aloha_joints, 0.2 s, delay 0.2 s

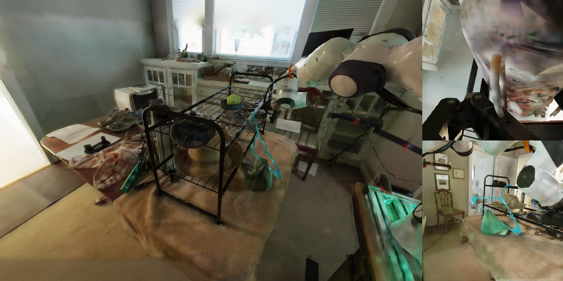R joints -10 57 -38 -84 136 134 -135, 728 -480 215, 92 -14 -36, 7 98 -20, 67. Camera 403 548 591, 43 -74 -52, -85 -52 2
[-0.175, 0.990, -0.658, -1.462, 2.373, 2.334, -2.352, 0.76]

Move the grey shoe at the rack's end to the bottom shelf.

[-0.172, 0.983, -0.658, -1.473, 2.375, 2.332, -2.357, 1.00]
